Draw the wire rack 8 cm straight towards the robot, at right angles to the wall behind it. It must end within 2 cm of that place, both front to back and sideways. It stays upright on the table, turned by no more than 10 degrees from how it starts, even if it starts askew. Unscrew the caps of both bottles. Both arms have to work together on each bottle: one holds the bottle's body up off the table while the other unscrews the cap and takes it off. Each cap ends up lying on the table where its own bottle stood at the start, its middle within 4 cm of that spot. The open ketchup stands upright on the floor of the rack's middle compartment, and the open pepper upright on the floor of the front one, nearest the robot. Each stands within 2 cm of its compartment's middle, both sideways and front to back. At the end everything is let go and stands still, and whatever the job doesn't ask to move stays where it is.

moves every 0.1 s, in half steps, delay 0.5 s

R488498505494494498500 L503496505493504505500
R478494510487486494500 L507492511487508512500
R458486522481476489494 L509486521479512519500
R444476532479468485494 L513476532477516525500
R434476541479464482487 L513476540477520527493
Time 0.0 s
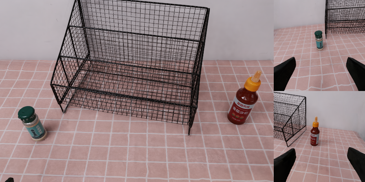C547 R576585290495525597599489508100 L435593286506540591599510489100

R428478544477462481490 L514476546475522529493
R426482547477462481485 L511480549475524526492
R423484550478464479489 L513482550475524523495
R443490536486474486494 L509490536481518516500
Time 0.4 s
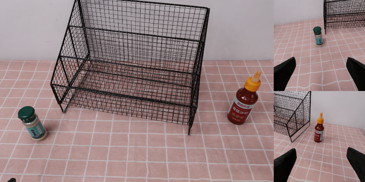C547 R571585292487537592597487519095 L435593288506552585597515483100

R442494535485476487489 L508494533481516513500
R438500536482474484490 L507496535478516513500
R439500535483476486495 L506496534481516513500
R436500535483474486490 L504496535481516513492
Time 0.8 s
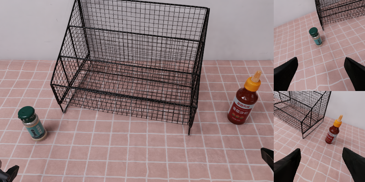C547 R560583298475551583591483538078 L437590294506564577592527470090

R431504538482472484490 L503498537478518513492
R433504535482474484495 L502498535480518512500
R431504536482472484489 L500498537478518513495
R428506536482472484489 L502498538478520513495
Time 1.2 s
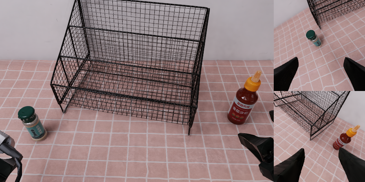C547 R551582305468560573583480552065 L438589300507573568585531458089

R431506536483472486494 L502500535480518512500
R429508537483472486494 L499500536480520512500
R426508537482470484495 L495502537478522513500
R430508533483472486500 L494502535480522512500
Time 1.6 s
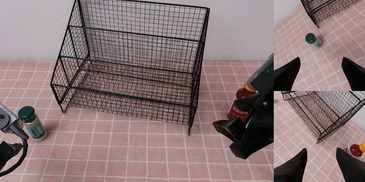C547 R540583311464570562573480565053 L438588305508580559578532446080

R430508533482470487500 L493502536480522512500
R429512534482468487500 L493502536478524513500
R430512533483470489500 L494502535480522512500
R433512530485470490500 L493504533481522510500
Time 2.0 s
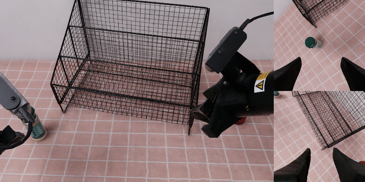C547 R529584319462578549562482577041 L438588312508587548570529435077

R440510525486472491500 L494504529482520509500
R446508520488474492500 L495504525484518507500
R456508515490478494500 L494504519486514507500
R467506508491482495500 L496504515488510505500
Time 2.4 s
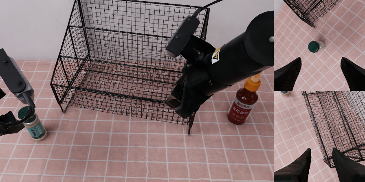C547 R518585326461585535548486587040 L437588318508592538559526423077

R472506505493486496500 L495504512490508505500
R475504502493488496500 L495504512490508505500
R477504502495488496500 L497504510492508504500
R479504500495488496500 L498502509492508504500
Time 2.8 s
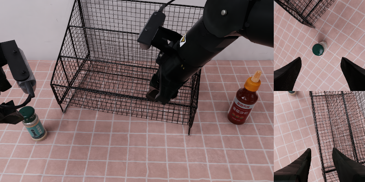C547 R508587331461589524535490593040 L436588323507596529549522416077

R480504502497490497500 L498504509492508504500
R480504502496490499500 L498504509492508504500
R483502501496490499500 L498504509493508502500
R488502498497492497500 L499502504496506502500
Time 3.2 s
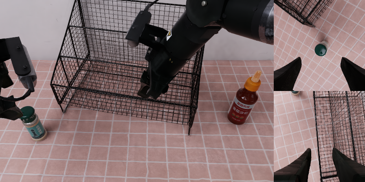C547 R504588334461590518528493596040 L435588326506597524545519413077

R491500495497494497500
R495500493
R497500495
R497500495
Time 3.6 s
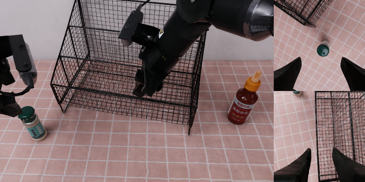C547 R502589335462591516525494597040 L435588328506598521542517411077

R497500495
R498500496
hold
hold
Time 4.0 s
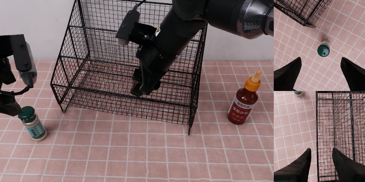C547 R501589335462591514523495597040 L435588328506598521540517410077

hold
hold
R489518501
R479536503
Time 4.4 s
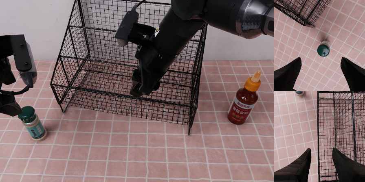C547 R500589335462592513523495597040 L435588328505598520540516410077

R472548505
R469552508503502503500
R476546506503502503491
R481538504502504504491
R486526504500504503492
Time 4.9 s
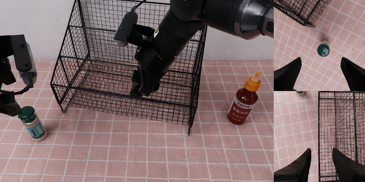C547 R499591334462592512521496598040 L435588328505598520540516410077

R489520504
R493512502
R496506502
R497504503
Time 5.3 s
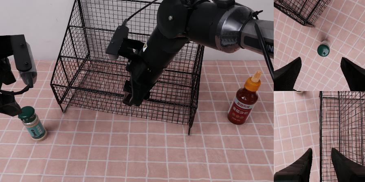C547 R495598335462592513521495598032 L435588328505598520540516410077

R497504503
R497504503500502503471
R499504502500502503471
R500504500500502503486
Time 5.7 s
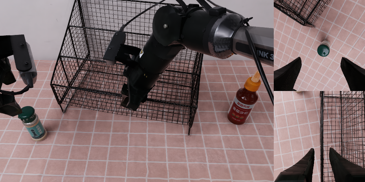C547 R494600335462592513521495598029 L435588328505598520540516410077

R501504498
R501504498
R501504498
R501504474
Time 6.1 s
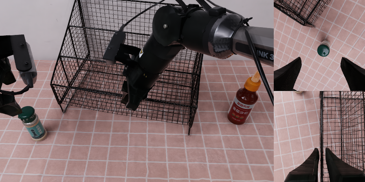C547 R494600335462591513522495598008 L435588328505598520540516410077

R499504449
R498504431
R498504425
R498502431495496496498
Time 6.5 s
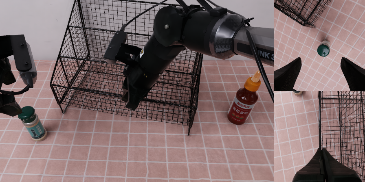C547 R494600335461591514523495597002 L435588328505598520540516410077

R498502446497496495498
R500502453497496495498
R502502460
R503502463
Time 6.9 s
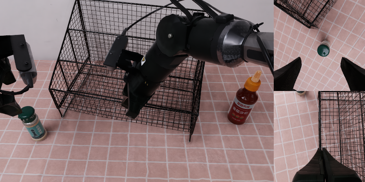C547 R494600330460590516524494597002 L435588328505598520540516410077

R503502466
R504502467
R503502469
R505502470
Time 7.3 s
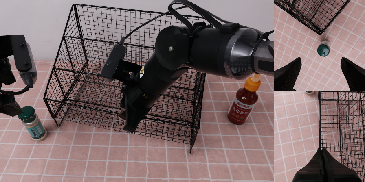C547 R493600322459590515524495597002 L435588328505598520540516410077

R504502474
R505502478500496494498
R506502484500496494498
R506502487
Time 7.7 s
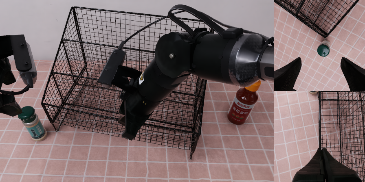C547 R493600319459590515524495597002 L435588328505598520540516410077

R505502488498496496498
R505502488498496496498
R505502488
R505502491
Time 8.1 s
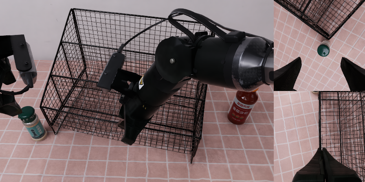C547 R492600317459590515524495597002 L435588328505598520540516410077

R504500495
R503500497
R503500497
R503500497
hold
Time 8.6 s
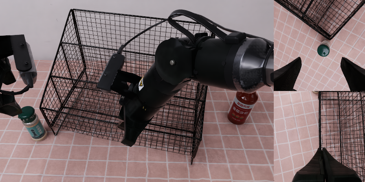C547 R492600316460590515524495597002 L435588328505598520540516410077

hold
hold
hold
hold
hold
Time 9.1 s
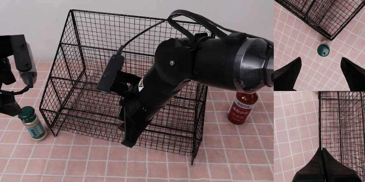C547 R493600316460591514524495597002 L435588328505598520540516410077

R502502501501500498520 L502528501492500501500
R502500501501500498520 L503556503482500503500
R499500504500502500514 L503570503477498502493
R494496510500508506500 L503568503477498502493
R501474508502508507509 L503550503483498501490
R512454505502508507509 L504538501489500501493
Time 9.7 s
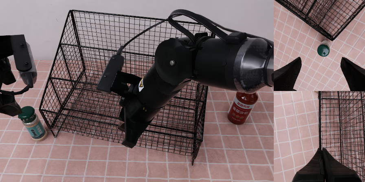C547 R493600315461591514522495597008 L435589328505598519540515410077

R518436500500506506509 L504524501492500501492
R527426496502506504505 L504518501494500500494
R518444500500506503500 L504510501
R509462505502506504500 L504504498
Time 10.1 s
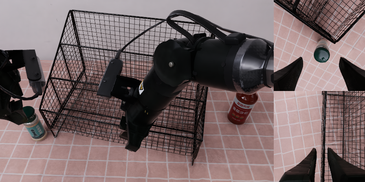C547 R494601314463592512519495598024 L435599328504600508540505409069

R502478510502504504500 L504500498
R502482510502504504500
R502482510502504504500 L504500498500500500460
R501482511503504505500 L504500498500500500460
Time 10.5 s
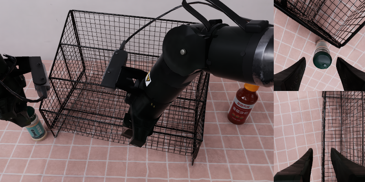C547 R496594312462592512520496598034 L435604329504600503540501408059

R499484507502504504500 L503500500500500500460
R498488506 L501500498500498500462
R497492503 L501500498500498500462
L500500500500500500462
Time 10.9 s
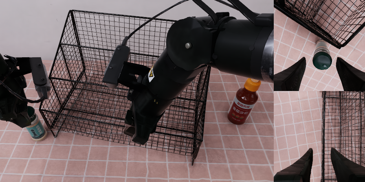C547 R497592312463592511520496598034 L435604329504600502540501408044

R495500490506504505500 L501488498
R493500481512506510500 L501478498
R487506468521510518511 L500466472498492499490
R484510460529510522511 L501456446500482497490
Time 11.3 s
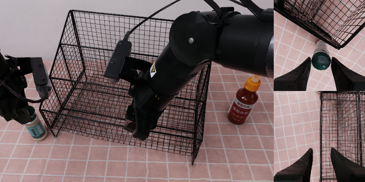C547 R497590313461591513521495598034 L435604329504600502541501409038

R484510466526508519506 L500462445500480497490
R486508473523506519513 L522470443501478493490
R486508473522504521513 L544476445499474489490
R487510468523504522506 L563474444500472484490
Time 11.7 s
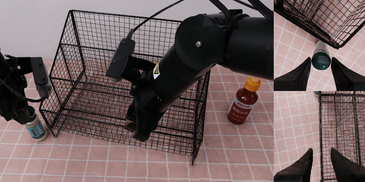C547 R497589312458589518525492597037 L435603328504600501541500409038

R491508477517502517500 L551480462502478486490
R492506478517502520512 L555480466502480486490
R492506475519500521512 L564480465501478483490
R492508469521498525507 L578476461503474481490
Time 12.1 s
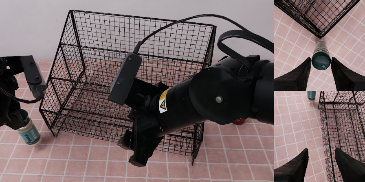C547 R496590306450581531531483594054 L437598319505600502550500413038

R494506476516498519500 L560482472503480484490
R495504478514496520509 L560480472504478483490
R497502476515496523508 L566478472504476480490
R496504471515494529500 L578476467505472478490
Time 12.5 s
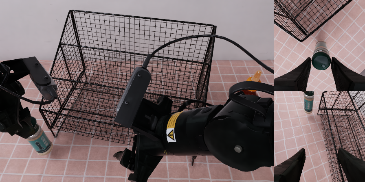C547 R495591303443572540536478591065 L445594312511599503559496420038

R495502475513494522500 L559480477504480483490
R495500475512492523500 L558480478504480483490
R497502476510492522500 L556480480503480481490
R498506475509490521500 L558478478503480481490
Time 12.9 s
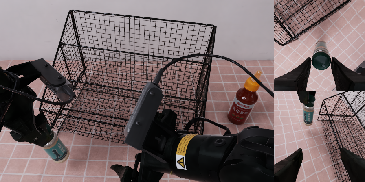C547 R495592299435561546539475588077 L457591305518598505569491428038

R499510476507492516500 L551480480503482481490
R500512479505492512500 L544482485503484484490
R499514483503494505500 L529486493503488490490
R499514486502494504500 L524488497503490490490
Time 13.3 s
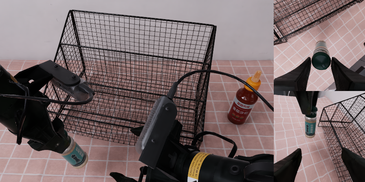C547 R495591296427548549541474587077 L466589300525596508575486435038

R500514484502494504500 L521488497503492490490
R500516484502494504500 L522488495505492491490
R502516486502494504500 L522488495503492490490
R502516486502494504500 L521488497503492490490
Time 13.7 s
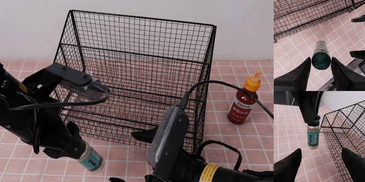C547 R494591294422540549541474587077 L473587297530595510578481441038

R503514487502496504500 L521488497503492490490
R503514487 L521488497504494493490
R502514488 L516490500504494493490
R502516491 L509492502502496494490
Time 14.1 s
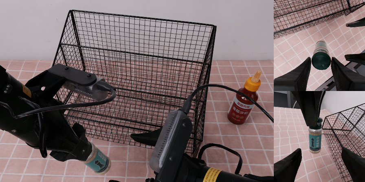C547 R494591293420536548541474588077 L476586295533594512580479444038

R502516491 L505492507504498495490
R502516491 L505492507504498495490
R502516491 L505492504504498495490
R501512493 L503492505504498495490
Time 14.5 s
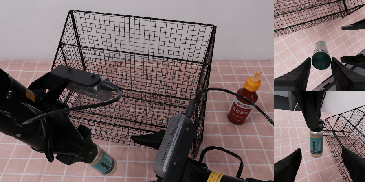C547 R494590293419534547541474588077 L478586294534593512581477446038

R500506494 L503494505
R500504497 L503496503
hold
hold
